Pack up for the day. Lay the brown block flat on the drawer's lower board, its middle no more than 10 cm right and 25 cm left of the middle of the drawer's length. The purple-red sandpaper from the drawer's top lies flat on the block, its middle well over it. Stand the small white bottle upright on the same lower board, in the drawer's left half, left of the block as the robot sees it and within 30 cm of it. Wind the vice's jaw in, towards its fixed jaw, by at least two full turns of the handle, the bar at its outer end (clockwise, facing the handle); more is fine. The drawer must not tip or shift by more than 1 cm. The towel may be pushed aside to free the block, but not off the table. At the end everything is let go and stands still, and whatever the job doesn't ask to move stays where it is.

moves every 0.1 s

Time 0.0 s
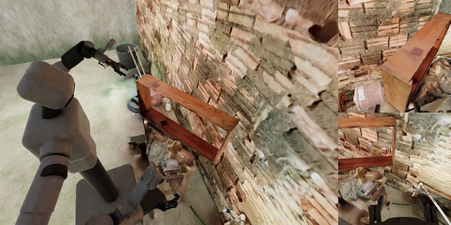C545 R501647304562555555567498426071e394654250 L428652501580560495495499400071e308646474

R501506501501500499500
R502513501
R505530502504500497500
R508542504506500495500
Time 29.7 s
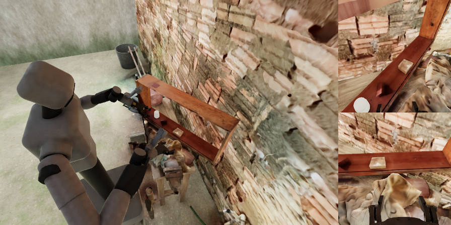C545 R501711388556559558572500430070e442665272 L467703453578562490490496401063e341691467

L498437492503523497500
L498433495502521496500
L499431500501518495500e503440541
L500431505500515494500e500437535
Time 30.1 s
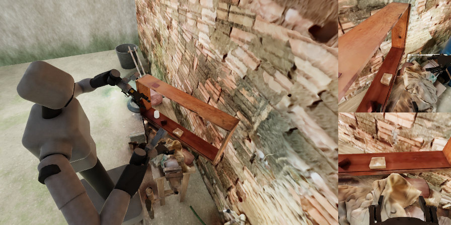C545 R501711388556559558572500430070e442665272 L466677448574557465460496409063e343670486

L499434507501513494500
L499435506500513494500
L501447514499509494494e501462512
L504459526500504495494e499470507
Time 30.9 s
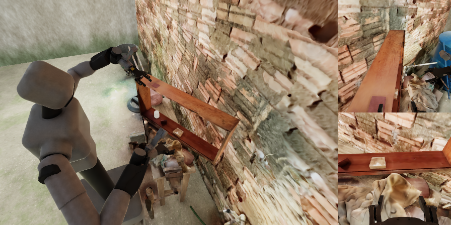C545 R501711388556559558572500430070e442665272 L469651469576548455450498414058e343649493

L506508533499495500500
L504503520499497500500
L501501508
L501499503
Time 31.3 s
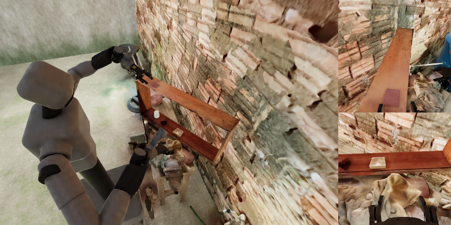C545 R501711388556559558572500430070e442665272 L470653477577548458453498412058e343649493

hold
hold
hold
hold
L505502498
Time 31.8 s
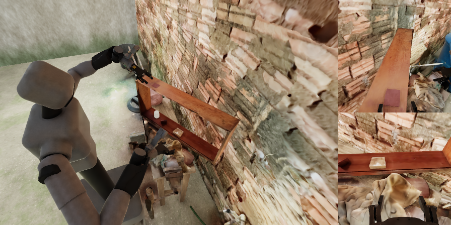C545 R501711388556559558572500430070e442665272 L470653477577548458453498412058e343650493

L511505497
L518507495
L522508495
L517508494
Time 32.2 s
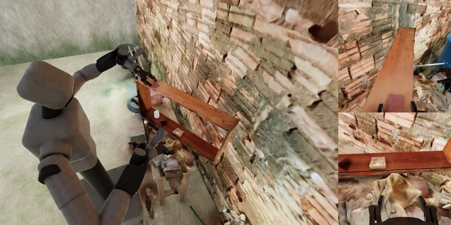C545 R501711388556559558572500430070e442665272 L477657475577548458453497412058e351655493

L511507496
L507507498
L505507498
L503504499500500499465
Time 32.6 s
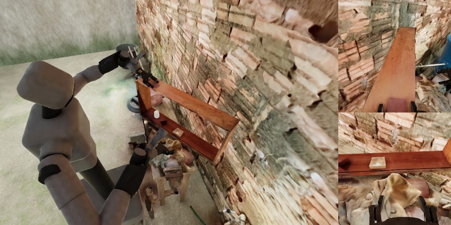C545 R501711388556559558572500430070e442665272 L480659474577547457453498412052e353658493

L501502500500500499465
L500502500500500500477
L500501501500500500485
L500501501500500500485
L500502501500500501485
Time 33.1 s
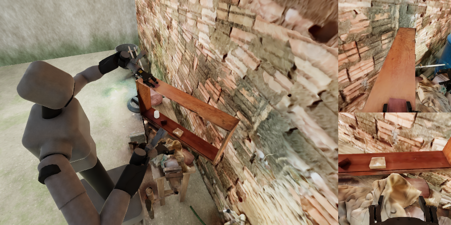C545 R501711388556559558572500430070e442665272 L480659474577547457452498412039e353658493

L500501500
hold
hold
hold
L500494500
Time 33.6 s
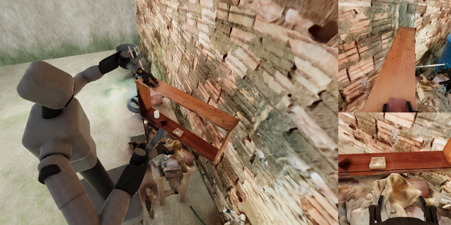C545 R501711388556559558572500430070e442665272 L480659474577547457453497412039e354658493

L500488500
L496481491
L492477482
L483483465502501499490
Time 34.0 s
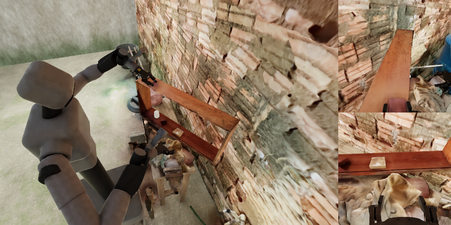C545 R501711388556559558572500430070e442665272 L477653469577548457453497412039e353657493

L477492453503501499490
L477505448503501500490
L481514451e483500497
L494532462501499500490e486504496
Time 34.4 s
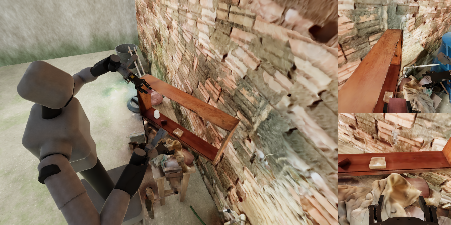C545 R501711388556559558572500430070e442665272 L470656451578548459454500411039e348660491

L504548475502496500490
L511559478500495501490
L514563479498496500490
L515564480498496500490
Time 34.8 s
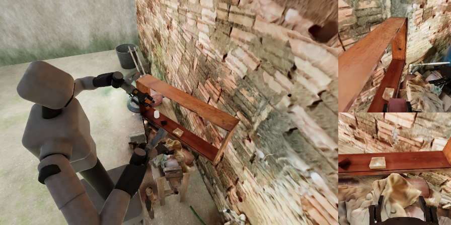C545 R501711388556559558572500430070e442665272 L476679444581548467461502408039e347669487

L515565481498495501490
L516563481498495500490
L516563481497495500490
L516564482497494500490
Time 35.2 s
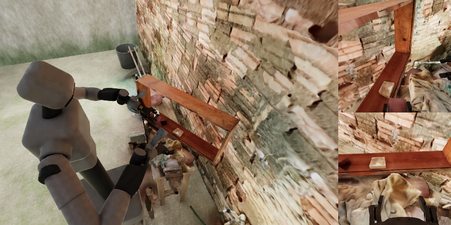C545 R501711388556559558572500430070e442665272 L483705438584547473469502405039e351682479

L517564483498494500490e511536469
L525554487498496501490e519532470
L532543492497497501490
L542523500
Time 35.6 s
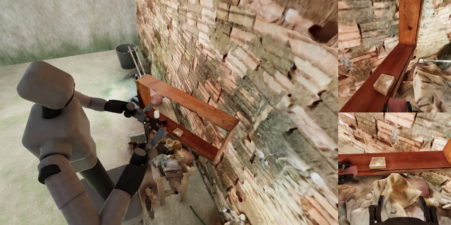C545 R501711388556559558572500430070e442665272 L491725434585547477474500403039e357693469

L546513503
L550504507499499499490
L550502507
L542502507
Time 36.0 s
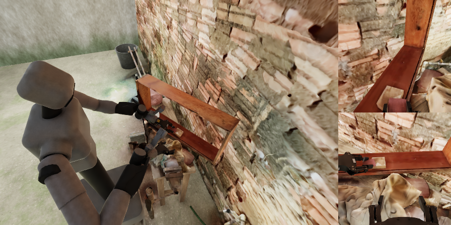C545 R501711388556559558572500430070e442665272 L510730435585548477475498403039e374695464

L534503506499499500490
L521506504
L513507502
L506509501
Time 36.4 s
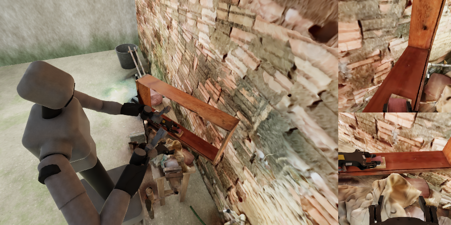C545 R501711388556559558572500430070e442665272 L519735436585548478476498403039e382694461

L503508501
L501503500
Le500503496
hold
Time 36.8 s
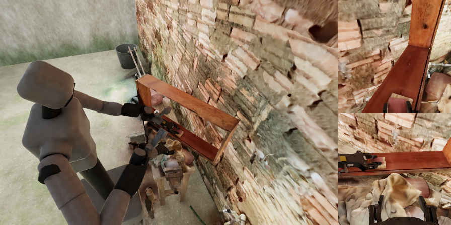C545 R501711388556559558572500430070e442665272 L519736436585547478475498403039e383695460

hold
hold
hold
L500500501500500500516
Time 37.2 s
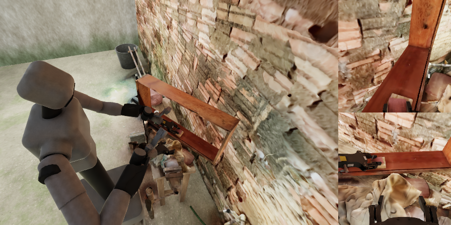C545 R501711388556559558572500430070e442665272 L519736436585547478476498403039e383695460

L500500501500500500516
L500500501500500500512
hold
hold
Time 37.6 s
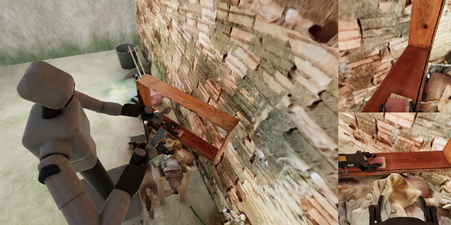C545 R501711388556559558572500430070e442665272 L519736436585547477475498403053e383695460

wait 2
L500492500
L500485500
L489478501500499500500
L477475503501498500500
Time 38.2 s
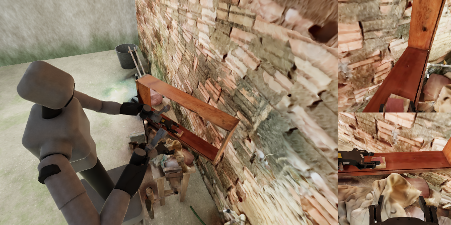C545 R501711388556559558572500430070e442665272 L516731437585549478477498403053e379695461

L460479503501496499500
L450483503501495500500
L447488501501496501500
L450486502501496500500
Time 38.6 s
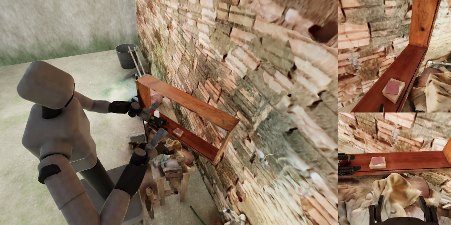C545 R501711388556559558572500430070e442665272 L500725438586549484483499402053e364696465

L463490501e464501498
L475494500501499500500e476502496
L488496499
L496498499
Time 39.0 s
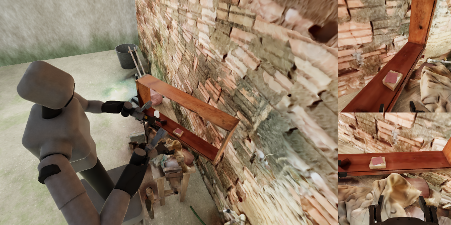C545 R501711388556559558572500430070e442665272 L488722439586550487485500401053e353697464

L500498501
L501498501
L501498501
L501497500
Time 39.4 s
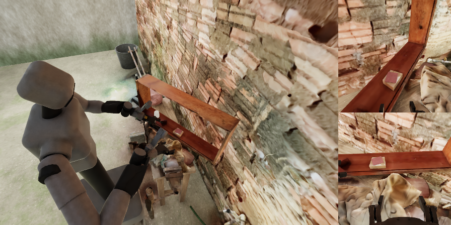C545 R501711388556559558572500430070e442665272 L488722439586550487485500401053e353697464

L501498500
L501498500
hold
hold
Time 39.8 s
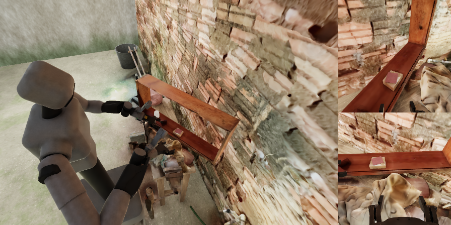C545 R501711388556559558572500430070e442665272 L488722439586550487485500401053e353697464

hold
hold
hold
hold
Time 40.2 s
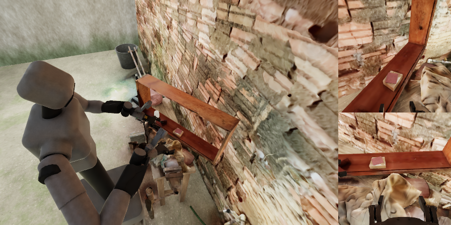C545 R501711388556559558572500430070e442665272 L488722439586550487485500401053e353696465

done
